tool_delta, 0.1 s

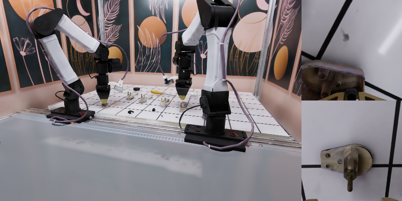R 159 222 835, 0 100 0, 31 0 95, 39. L -237 255 872, 1 100 0, 20 0 -98, 4. Camera 295, 0 28 96, 100 0 0

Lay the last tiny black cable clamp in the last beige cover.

R500500500500500500501 L500499512499499496496
